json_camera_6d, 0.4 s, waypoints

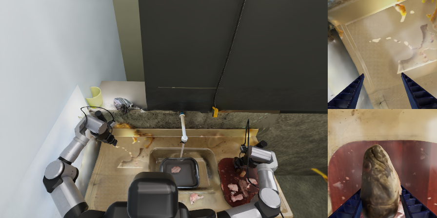R 517 396 1102, -1 48 88, 100 5 -1, 61. L -361 232 1092, 5 51 86, 95 25 -20, 76. Camera 1123, 2 -69 -72
{"right": {"position": [0.517, 0.396, 1.102], "rotation": [0.046, -0.875, 0.483, 0.999, 0.045, -0.013], "gripper": 0.061}, "left": {"position": [-0.361, 0.232, 1.092], "rotation": [0.319, -0.822, 0.471, 0.946, 0.249, -0.205], "gripper": 0.076}}

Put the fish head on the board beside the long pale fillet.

{"right": {"position": [0.523, 0.411, 1.120], "rotation": [0.066, -0.873, 0.483, 0.998, 0.061, -0.027], "gripper": 0.053}, "left": {"position": [-0.361, 0.232, 1.092], "rotation": [0.320, -0.822, 0.471, 0.946, 0.250, -0.206], "gripper": 0.076}}
